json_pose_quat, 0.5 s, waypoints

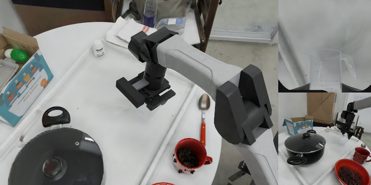R 436 -182 82, 4 17 -98, 95 -31 -1, 65. Camera 268 206 776, 27 -45 -85, -85 -52 0
{"arm": {"position": [0.436, -0.182, 0.082], "rotation": [0.058, -0.805, -0.586, -0.070], "gripper": 0.065}}

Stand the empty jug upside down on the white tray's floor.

{"arm": {"position": [0.441, -0.195, 0.114], "rotation": [-0.150, -0.741, -0.637, 0.149], "gripper": 0.044}}
